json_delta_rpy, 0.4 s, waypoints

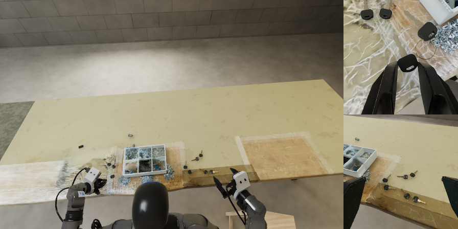R 164 -277 232, 88 37 -29, 37 -93 -5, 82. L 243 288 57, 52 -37 -77, -54 -84 3, 21. Camera -114 -61 963, 65 -2 -76, -7 -100 -3

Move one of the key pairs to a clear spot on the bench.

{"right": {"position": {"x": 0.0, "y": 0.1, "z": 0.0}}, "left": {"position": {"x": 57.5, "y": -147.7, "z": 18.0}, "rotation": {"roll": -4.6, "pitch": -9.2, "yaw": -3.5}, "grip": 0.00}}
